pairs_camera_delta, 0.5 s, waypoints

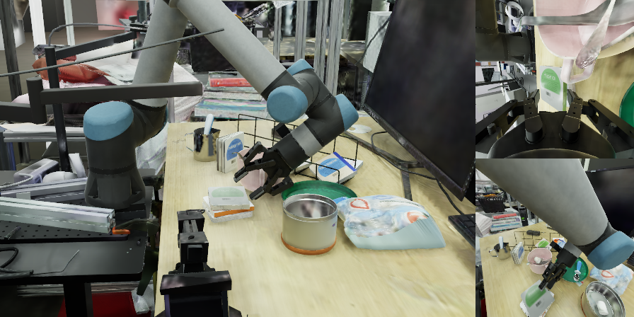R 23 63 1255, -78 61 14, 61 70 36, 53. Camera 586, 0 -93 -37

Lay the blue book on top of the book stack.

position x=+16 y=-125 z=-15 rotation rx=-2.3 ry=+9.5 rz=-4.9 grip=+8
